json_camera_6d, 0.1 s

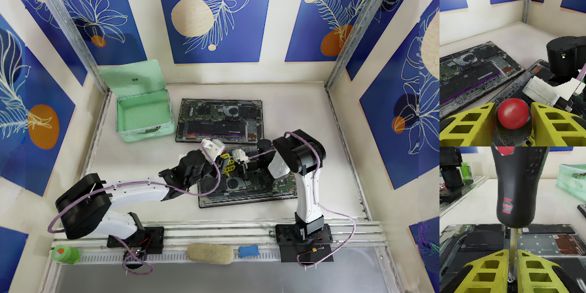R 17 92 982, -98 16 9, -9 -85 52, 6. L 11 24 886, 63 -43 65, 75 55 -37, 32. Camera 951, -1 -50 -86
{"right": {"position": [0.017, 0.092, 0.982], "rotation": [-0.154, -0.502, -0.851, -0.090, -0.851, 0.518], "gripper": 0.006}, "left": {"position": [0.011, 0.024, 0.886], "rotation": [0.194, -0.721, -0.665, 0.750, 0.546, -0.373], "gripper": 0.032}}

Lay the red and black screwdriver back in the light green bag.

{"right": {"position": [0.018, 0.093, 0.981], "rotation": [-0.158, -0.501, -0.851, -0.089, -0.851, 0.518], "gripper": 0.002}, "left": {"position": [0.013, 0.034, 0.886], "rotation": [0.305, -0.655, -0.691, 0.569, 0.707, -0.419], "gripper": 0.000}}
